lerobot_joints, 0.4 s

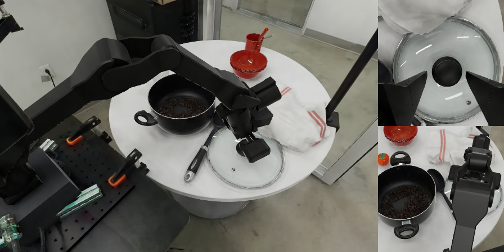R joints -30 156 112 -28 0 0, 480 -275 65, 27 -16 -95, -50 -86 0, 63. Camera 94 -403 599, 47 44 -76, 64 -76 -4
{"j1.pos": -29.8, "j2.pos": 155.5, "j3.pos": 112.1, "j4.pos": -28.2, "j5.pos": 0.4, "j6.pos": 0.3, "grip.pos": 74}

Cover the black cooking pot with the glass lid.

{"j1.pos": -29.8, "j2.pos": 157.1, "j3.pos": 113.2, "j4.pos": -27.7, "j5.pos": 0.3, "j6.pos": 0.2, "grip.pos": 75}
